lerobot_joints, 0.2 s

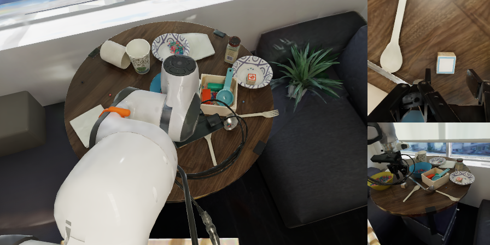R joints -7 -14 -7 -150 -3 136 -39, 407 -102 73, -1 -1 -100, -45 89 0, 51. Camera 51 -113 861, 45 1 -89, 1 -100 0
{"j1.pos": -7.3, "j2.pos": -14.5, "j3.pos": -6.8, "j4.pos": -149.5, "j5.pos": -2.9, "j6.pos": 136.0, "j7.pos": -39.1, "grip.pos": 58}

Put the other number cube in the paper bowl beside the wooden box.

{"j1.pos": -7.1, "j2.pos": -9.6, "j3.pos": -7.5, "j4.pos": -151.9, "j5.pos": -1.9, "j6.pos": 143.6, "j7.pos": -42.3, "grip.pos": 59}
